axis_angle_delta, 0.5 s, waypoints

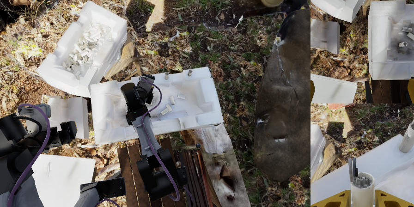R 447 -133 184, 73 -35 -59, -50 -86 -10, 20. L 275 194 385, 47 0 -88, 0 -100 0, 93. Camera 167 -130 973, 23 -3 -97, -16 -99 0

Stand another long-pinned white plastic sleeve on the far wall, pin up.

right position: 4.5 5.0 2.4; rotation: -0.56 -0.83 -0.09 35.3; gripper: 0.0
left position: 0.0 0.0 0.0
